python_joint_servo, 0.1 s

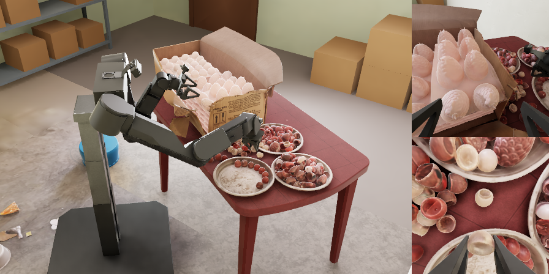R joints -58 2 50 -49 -35 18 80, 597 -8 76, 22 7 -97, 77 -62 13, 30. L joints 6 -8 6 142 9 2 -80, 360 240 264, 93 1 -37, 0 -100 -1, 99. Camera 172 -1542 1217, 11 82 -56, 99 -13 0
right.servo_j([-1.018, 0.034, 0.870, -0.852, -0.606, 0.307, 1.398])
right.gripper.move(0.030)
left.servo_j([0.100, -0.136, 0.101, 2.484, 0.159, 0.037, -1.398])
left.gripper.move(0.099)

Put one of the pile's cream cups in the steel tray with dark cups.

right.servo_j([-0.930, 0.109, 0.842, -1.061, -0.620, 0.242, 1.461])
right.gripper.move(0.025)
